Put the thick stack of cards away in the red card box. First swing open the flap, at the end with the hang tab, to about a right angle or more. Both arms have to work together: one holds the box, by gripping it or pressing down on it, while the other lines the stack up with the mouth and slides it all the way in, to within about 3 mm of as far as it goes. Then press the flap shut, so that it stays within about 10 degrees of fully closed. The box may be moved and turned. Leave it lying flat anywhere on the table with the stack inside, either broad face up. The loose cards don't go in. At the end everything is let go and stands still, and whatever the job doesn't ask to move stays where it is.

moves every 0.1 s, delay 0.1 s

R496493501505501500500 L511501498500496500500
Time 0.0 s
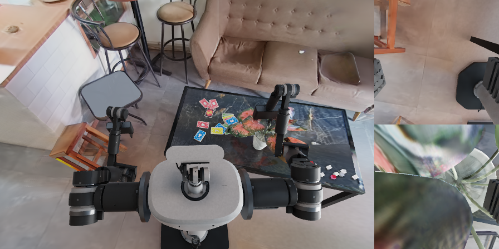C557 R605764420499600499600501503080e623757370 L388793416499600503600501504080e391775348

R492485502510502499500 L522500497500493500500
R484473503518504499500 L544501494500488499500
R477462504525506499500 L561502492500482499500
R475469505520507496500e643358501 L571503490500481498500
R474479495513513496500e589366510 L573503489500480498500
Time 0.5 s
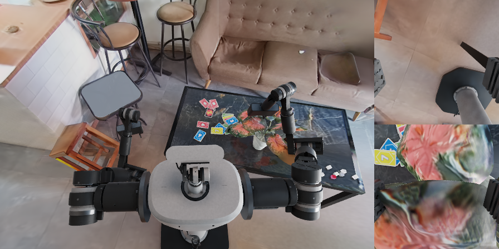C557 R593752425498596528600503499080e638746372 L406794414497600502595502531080e406777347

R466491494506517497500e514419525 L573504489500480498500
R455496503502515497500e459473537 L573504488499480498500e541497489
R441499508500511499500 L573503488499480498500e534495490
R437501507499511500500 L569502489500481499500
R440508506496511501500 L571503488500480499500
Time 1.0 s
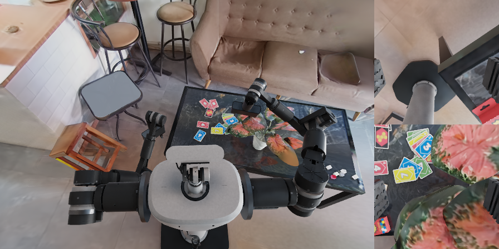C557 R570749426509594533596501471080e639719385 L443797409498600501572501569080e430775342

R443514505494510502500 L568503489500480500500e501495510
R450524503491509504500 L566503489500481500500e499492516
R456533502488508506500 L564502491500481500500
R470528501490506505500 L564502491500480500500
R480518500494503503500 L566501491501480500500e502477533
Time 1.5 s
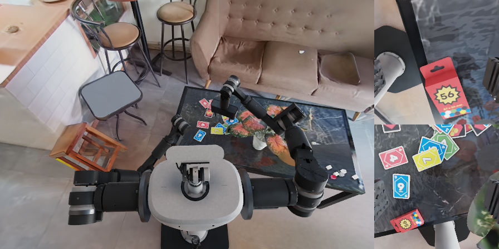C557 R545761428508598516589500454080e613724391 L480800403500600499536501593080e434771347

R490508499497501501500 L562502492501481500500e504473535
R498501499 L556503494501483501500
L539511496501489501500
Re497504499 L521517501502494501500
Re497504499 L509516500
